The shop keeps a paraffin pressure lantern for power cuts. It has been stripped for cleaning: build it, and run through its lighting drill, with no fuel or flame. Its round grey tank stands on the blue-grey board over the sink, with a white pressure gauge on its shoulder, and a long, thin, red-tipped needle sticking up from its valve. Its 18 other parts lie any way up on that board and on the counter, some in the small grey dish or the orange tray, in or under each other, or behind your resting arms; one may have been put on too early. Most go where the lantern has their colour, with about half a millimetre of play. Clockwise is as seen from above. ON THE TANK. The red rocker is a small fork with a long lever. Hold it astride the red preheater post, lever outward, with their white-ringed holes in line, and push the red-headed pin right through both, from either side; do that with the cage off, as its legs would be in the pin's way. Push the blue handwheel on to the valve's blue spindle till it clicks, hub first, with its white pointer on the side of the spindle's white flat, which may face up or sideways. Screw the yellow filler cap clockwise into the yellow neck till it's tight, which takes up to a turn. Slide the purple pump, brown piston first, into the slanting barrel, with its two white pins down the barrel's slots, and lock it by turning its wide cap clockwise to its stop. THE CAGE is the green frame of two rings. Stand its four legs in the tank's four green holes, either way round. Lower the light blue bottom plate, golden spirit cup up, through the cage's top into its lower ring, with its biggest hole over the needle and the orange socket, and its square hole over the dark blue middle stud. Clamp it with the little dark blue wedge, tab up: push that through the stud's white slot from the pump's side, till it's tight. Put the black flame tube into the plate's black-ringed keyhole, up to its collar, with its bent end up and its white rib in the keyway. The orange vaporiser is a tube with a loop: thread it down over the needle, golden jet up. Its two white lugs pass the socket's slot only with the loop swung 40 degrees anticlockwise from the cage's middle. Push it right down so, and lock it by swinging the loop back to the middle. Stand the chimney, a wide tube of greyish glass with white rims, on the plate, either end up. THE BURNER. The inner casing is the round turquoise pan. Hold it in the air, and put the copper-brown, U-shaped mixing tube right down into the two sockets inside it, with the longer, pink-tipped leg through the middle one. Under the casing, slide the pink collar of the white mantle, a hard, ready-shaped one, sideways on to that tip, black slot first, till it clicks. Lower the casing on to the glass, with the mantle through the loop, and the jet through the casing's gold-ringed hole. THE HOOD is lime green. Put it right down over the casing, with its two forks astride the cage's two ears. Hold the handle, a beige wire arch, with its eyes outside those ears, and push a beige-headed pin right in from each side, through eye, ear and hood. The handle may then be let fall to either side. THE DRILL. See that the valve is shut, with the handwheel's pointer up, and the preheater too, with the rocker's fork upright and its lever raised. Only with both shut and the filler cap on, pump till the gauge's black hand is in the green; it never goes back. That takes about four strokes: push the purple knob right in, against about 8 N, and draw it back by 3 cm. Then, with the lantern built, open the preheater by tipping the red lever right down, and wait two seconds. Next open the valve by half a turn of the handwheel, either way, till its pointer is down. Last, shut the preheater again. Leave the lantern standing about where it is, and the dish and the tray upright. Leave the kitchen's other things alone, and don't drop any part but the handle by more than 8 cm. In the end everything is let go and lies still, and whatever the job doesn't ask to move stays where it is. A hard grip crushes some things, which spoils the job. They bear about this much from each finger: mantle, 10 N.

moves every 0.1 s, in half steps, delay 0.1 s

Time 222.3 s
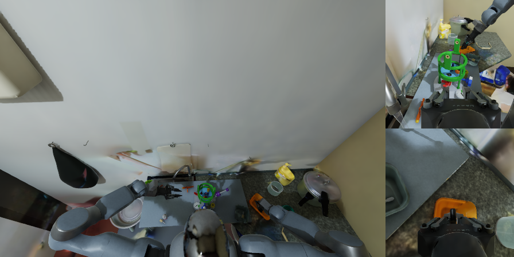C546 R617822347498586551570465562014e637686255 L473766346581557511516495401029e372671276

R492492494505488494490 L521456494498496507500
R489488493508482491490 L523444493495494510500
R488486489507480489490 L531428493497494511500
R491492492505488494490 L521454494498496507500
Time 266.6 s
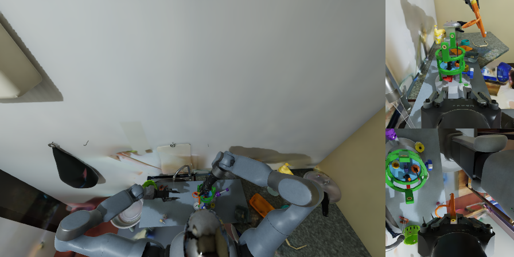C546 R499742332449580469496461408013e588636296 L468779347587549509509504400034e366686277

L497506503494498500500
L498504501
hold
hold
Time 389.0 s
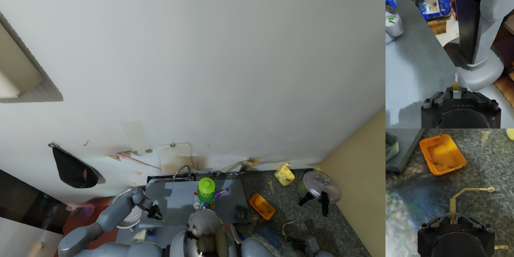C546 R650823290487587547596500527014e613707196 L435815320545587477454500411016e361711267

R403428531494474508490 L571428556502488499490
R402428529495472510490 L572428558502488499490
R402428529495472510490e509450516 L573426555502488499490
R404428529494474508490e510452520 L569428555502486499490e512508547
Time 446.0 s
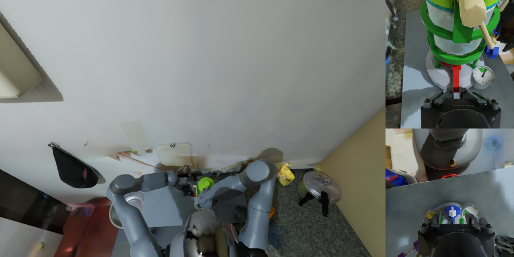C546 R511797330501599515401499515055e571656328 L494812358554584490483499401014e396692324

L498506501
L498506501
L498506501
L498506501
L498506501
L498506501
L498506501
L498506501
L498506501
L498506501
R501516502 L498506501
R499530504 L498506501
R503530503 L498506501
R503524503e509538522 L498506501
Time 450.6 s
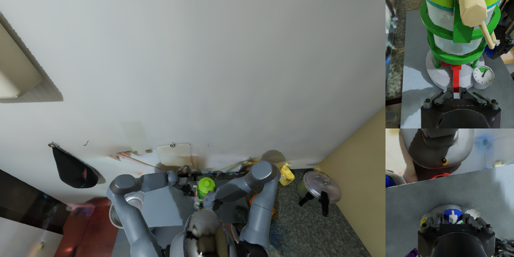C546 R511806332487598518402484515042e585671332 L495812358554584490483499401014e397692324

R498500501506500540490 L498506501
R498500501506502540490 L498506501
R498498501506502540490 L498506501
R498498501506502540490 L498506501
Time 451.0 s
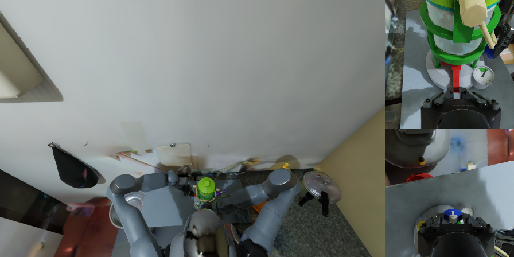C546 R510806332459589522411456513042e606678321 L495812358554584490483499401014e397692324

R498498501506502540490 L498506501
R498498501506502540490 L498506501
R499498502506502540490 L498506501
R499498502506502540490 L498506501
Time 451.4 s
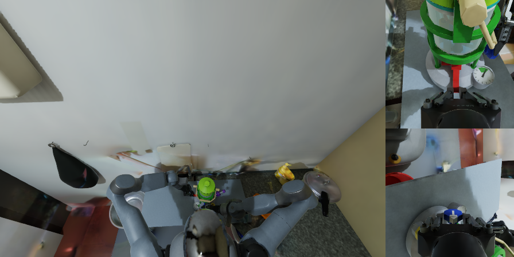C546 R509806332436572526428432511042e621687310 L495812358554584490483499401014e397692324

R499498502506500540490 L498506501
R499498502507500538490 L498506499
R499498502507502538490 L498506499
R499498502506502540490 L498506499
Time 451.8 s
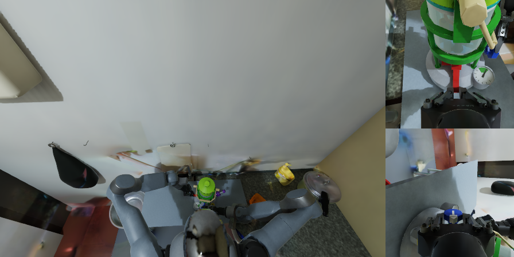C546 R509805332418550529450414507042e627698304 L495812358554584490483499401014e397692324

R501498502506500540490 L498506501
R501498502507500538490 L498506501
R499498502507500538490 L498506499
R499498502508500539490e464570546 L498506499
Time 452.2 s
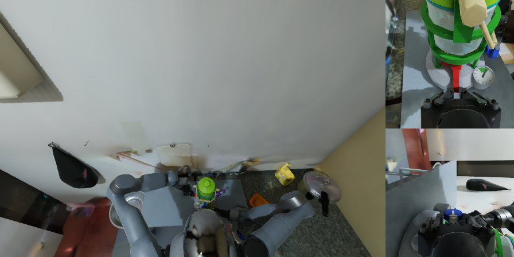C546 R508804332408523531477403504042e626710307 L495812358554584490483499401014e397692324

R501500502505500524490e471542536 L498506499
R501502502502500506490 L498506499
L498506501
L498506501
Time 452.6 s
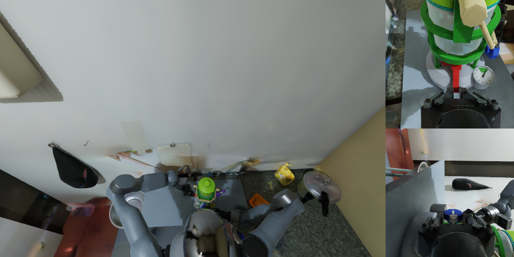C546 R508804332405509531491400501042e622717312 L495812358554584490483499401014e397692324

L498506499
L498506499
L498506499
L498506499
L498506501
L498506501
L498506499
L498506499
L498506499
R499500502500500500531 L498506499
R499500502500500500531 L498506499
R500498500500500500524 L498506501
R500500500500500500508 L498506501
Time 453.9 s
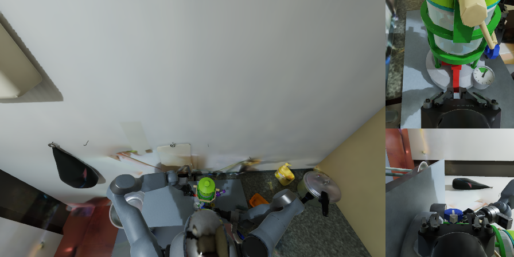C546 R508804333406510532490400501070e622717312 L495812358554584490483499401014e397692324

L498506499
L498506499
L498506499
L498506499
R501502498497500484500 L498506499
R501504498492500467500 L498506501
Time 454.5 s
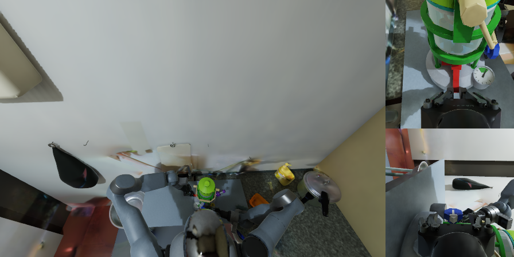C546 R508805332406512531488401502071e622715311 L495812358554584490483499401014e397692324

R498490499493500464500 L498506501
R495486497494500466500 L498506499
R497488497494500466500e499426496 L498506499
R498490499495500464500e489428503 L498506499
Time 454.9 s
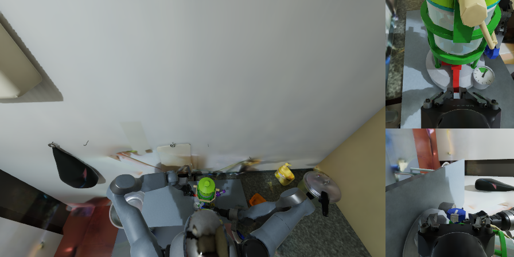C546 R509807333413539531461408507071e625702308 L495812358554584490483499401014e397692324

R494492495495498464500 L498506499
R494490495493498464500 L498506499
R496492495493498464500 L498506501
R494492495495498464500 L498506501
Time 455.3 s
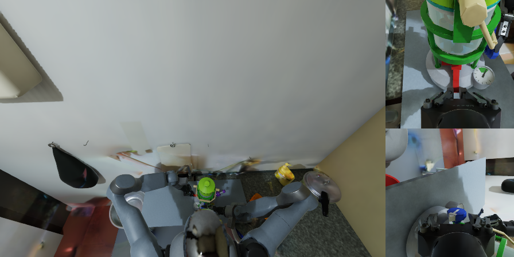C546 R510807333428563528437423512071e621688311 L495812358554584490483499401014e397692324

R494492495495498464500 L498506499
R494492495495496464500 L498506499
R497494497495496464500 L498506499
R495492497495496464500 L498506499
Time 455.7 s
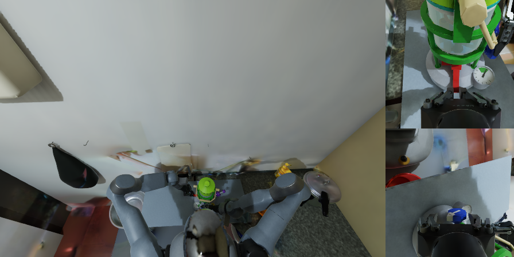C546 R511807332449582525418444515071e610678318 L495812358554584490483499401014e397692324

R495494497495498464500 L498506499
R496494499495498464500 L498506499
R498496501495498464500 L498506501
R496494507497496463500 L498506501
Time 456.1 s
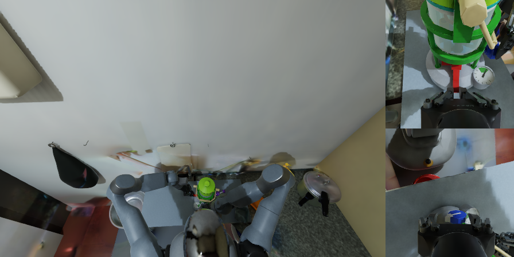C546 R512807331473594519406470517071e593670327 L495812358554584490483499401014e397692324

R498494507497498461500 L498506499
R497494509497498463500 L498506499
R494496508498498480500 L498506499
R494496508 L498504499
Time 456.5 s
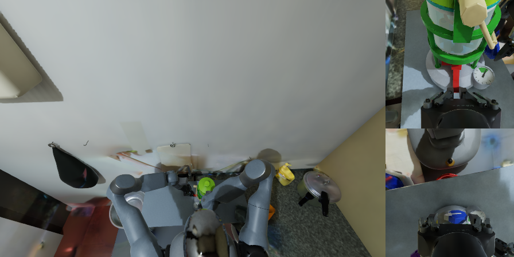C546 R513807331498599516401496517071e574665333 L495812358554584490483499401014e397692324

L498506499
L498506501
L498504501
L498506499
L498506499
L498506499
L498504499
L498504499
L498506501
L498506499
L498506499
R500500500499500490500 L498504499
R500500500498500480500 L498504499
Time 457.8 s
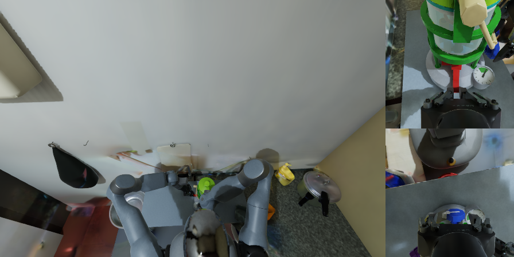C546 R513806331501599516401499517071e571665334 L495812358554584490483499401014e397692324

R495500504498498480494 L498506501
R497502503499500484494e475530520 L498506501
R498502501500500492473e497530518 L498506499
R495504497498500499476 L498504499
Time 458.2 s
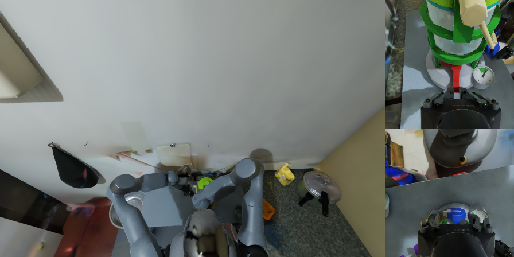C546 R513806332514598515402512516064e563666336 L495812358554584490483499401014e397692324

R498502501500500500483 L498504499
R500502500500500500493 L498506499
R500502500500500500493 L498506501
R500502500500500500493 L498504501
L498504499
L498506499
L498506499
L498504499
L498504501
L498506501
L498506499
L498504499
L498504499
L498506499
L498506499
L498504499
L498504501
R500502500503500516490 L498506501
R498502501505500530490 L498506499
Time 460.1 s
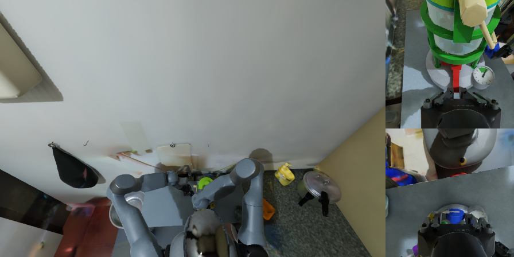C546 R513806332512598514402510516051e566668336 L495812358554584490483499401014e397692324

R498502499507500536490 L498504499
R498502499507500536490e605520475 L498504499
R498502499505500538490e607526468 L498506499
R498502499505502538490 L498506499
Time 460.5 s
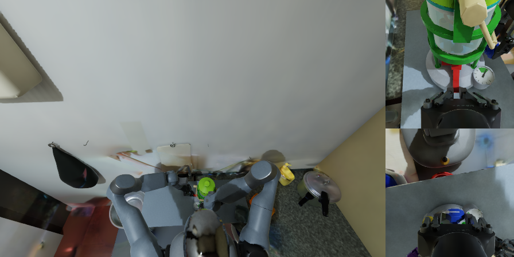C546 R512806332488597519402485516051e585671332 L495812358554584490483499401014e397692324

R498502499505502536490 L498504501
R498502499505500536490 L498504501
R498502501507502536490 L498506499
R496502501507504536490 L498506499
